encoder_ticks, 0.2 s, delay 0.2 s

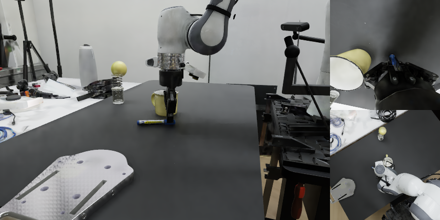R joints 5 28 11 -131 -13 159 2, 503 157 22, 0 0 -100, -42 91 0, 16. Camera 255 865 283, 34 -90 -29, -94 -35 0
2102,2366,2174,557,1897,3860,2072,16

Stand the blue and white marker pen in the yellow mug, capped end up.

2098,2361,2178,563,1900,3844,2068,0
